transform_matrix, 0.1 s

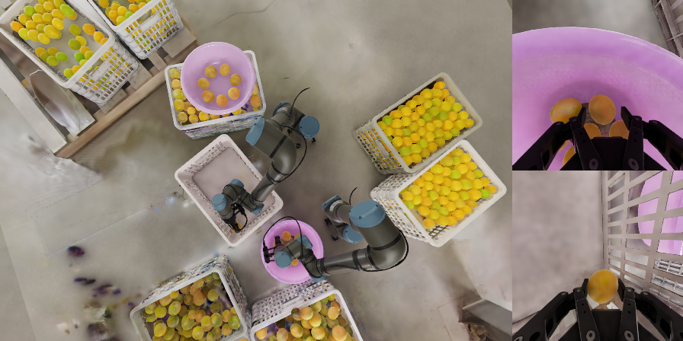R 587 64 55, -3 58 -81, -22 79 57, 58. L 397 261 48, 0 0 -100, -18 -98 0, 71. Camera 403 -102 1473, -4 -7 -100, -93 37 1
right matrix: -0.975 -0.219 -0.029 0.587 -0.195 0.791 0.580 0.064 -0.103 0.571 -0.814 0.055; gripper: 0.058
left matrix: 0.983 -0.183 -0.004 0.397 -0.183 -0.983 0.004 0.261 -0.005 -0.003 -1.000 0.048; gripper: 0.071

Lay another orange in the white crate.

right matrix: -0.975 -0.219 -0.029 0.587 -0.195 0.792 0.579 0.068 -0.104 0.570 -0.815 0.045; gripper: 0.019
left matrix: 0.983 -0.184 -0.004 0.397 -0.184 -0.983 0.005 0.261 -0.005 -0.004 -1.000 0.037
